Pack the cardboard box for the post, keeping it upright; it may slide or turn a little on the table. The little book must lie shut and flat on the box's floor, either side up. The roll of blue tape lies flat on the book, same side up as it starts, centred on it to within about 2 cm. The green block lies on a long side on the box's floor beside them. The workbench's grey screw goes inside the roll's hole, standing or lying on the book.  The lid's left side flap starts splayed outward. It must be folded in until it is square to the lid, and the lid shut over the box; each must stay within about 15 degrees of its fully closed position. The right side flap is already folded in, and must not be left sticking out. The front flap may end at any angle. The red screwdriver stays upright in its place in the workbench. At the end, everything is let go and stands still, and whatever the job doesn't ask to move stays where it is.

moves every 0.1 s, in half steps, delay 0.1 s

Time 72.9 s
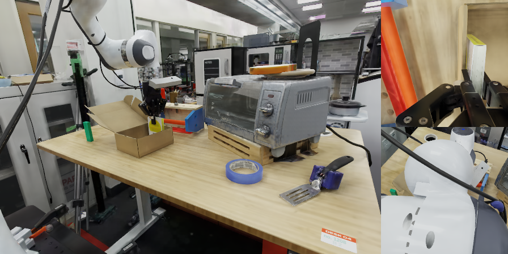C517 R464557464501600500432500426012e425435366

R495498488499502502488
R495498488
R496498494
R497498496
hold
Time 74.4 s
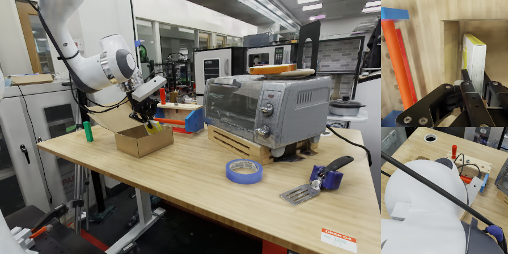C517 R461558455525593527438537431012e419426354

R500492491513502488514
R504492500506502492508
R510490507503502495508
R513488511
R514486512
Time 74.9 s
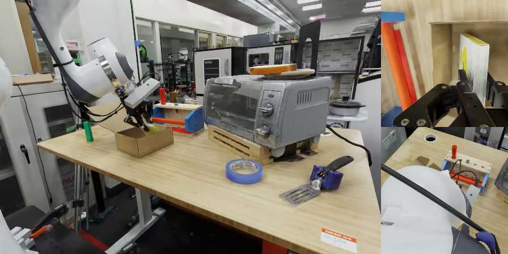C517 R459559451529590533439544434020e416425353

R514486512
R513488513
R512490513
R508494511
R505498507
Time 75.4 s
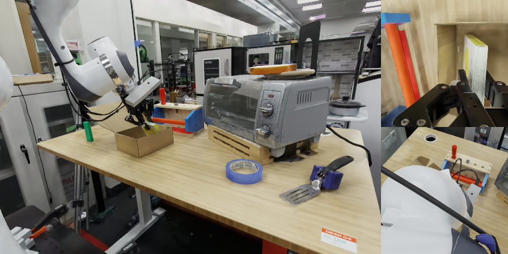C517 R460557452530589534440545434020e416425352

R498510499498500499505
R493520492498500499505
R489528486498500499508
R487536482
R485540481499500502508
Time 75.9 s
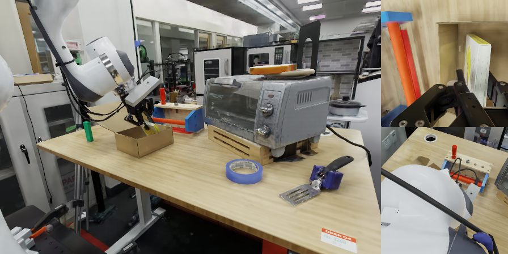C517 R460557452531589534441546434027e415426353

R483544480498500504505
R485546481497500505511
R487546482495500506507
R489546486493500510514
R488546487488500514509
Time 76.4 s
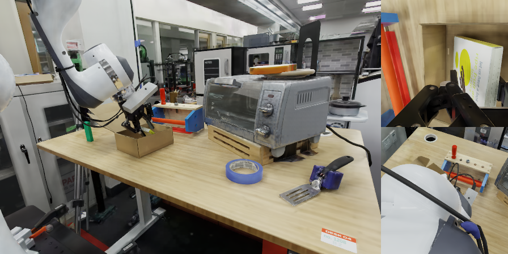C517 R458563450531590532440544433041e414427356

R492548489485498517514
R498546490480498517506
R502544492478498518513
R502544496477498520508
R494532495479498521516
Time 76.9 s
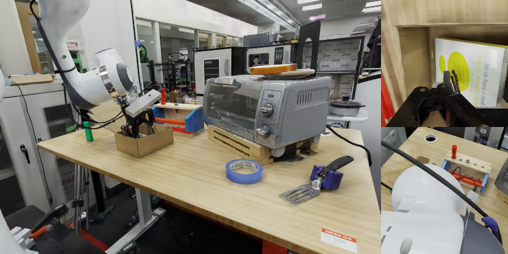C517 R457569448522594524436533430061e420428357

R489522490479498521508
R484480487483498516505
R484438487487498513500
R489396490486498515490
R494364490481498520492
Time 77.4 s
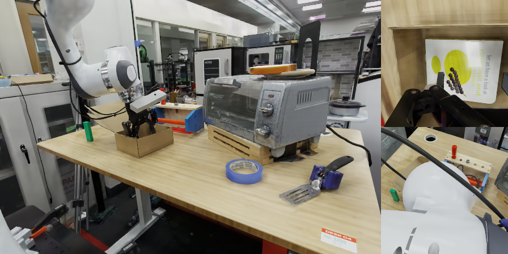C517 R456566448514598513433519428069e423428354

R503348495477496524486
R506344501475496528493
R501394503482496522494
R492448503489496517500
R484496501494496513500
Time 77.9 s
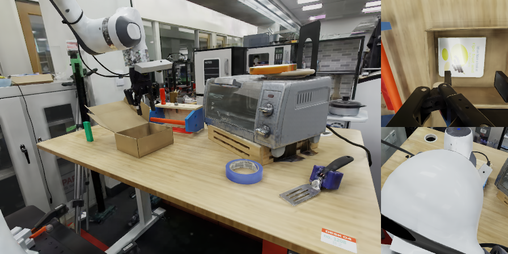C517 R460541448505600502432505427055e421423345

R479518498495496511500
R480522499496496512500
R482518500497496510500
R488514501498498508500
R495506502
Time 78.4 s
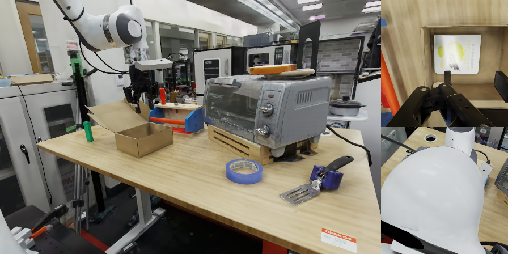C517 R458541447502600500433501426055e422423345

R498500504
R501498503
hold
hold
hold
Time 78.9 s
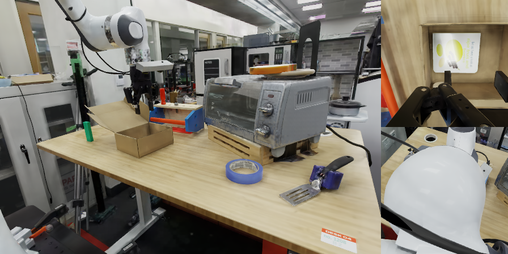C517 R458542448500600500433500426055e422423346

hold
R473492513
R448486528
R442484531
R429480538
R426480541
R421480546
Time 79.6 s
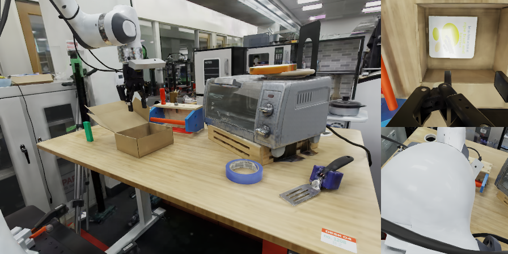C517 R449539452499600500434500424055e421423347

R443486534
R442486536
R441486538
R431484544
R446488536
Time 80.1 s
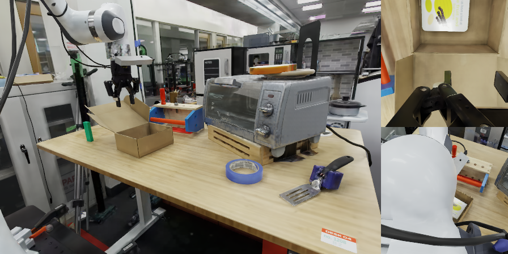C517 R434535459498600500434499425055e418424349

R445488539500504496495
R444486541498504495495
R435484546498504495500
R453490537499504493500
R448490541499504493500
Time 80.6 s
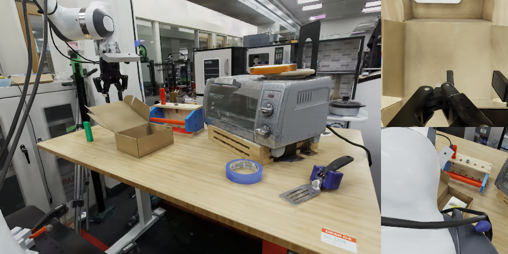C517 R422532465497600500434498425050e417425352

R447492543499504493500
R436490551497502492500
R454494542497502492500
R450496546498502490500
R448498550498504490500
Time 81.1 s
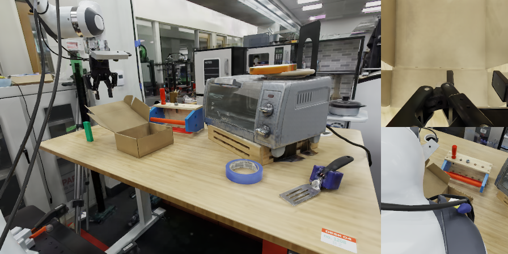C517 R410529472498600499435498424050e415428357

R440498557498504490500
R453500548498504490500
R451504554499502488500
R451508558497502487500
R442510567497500487500
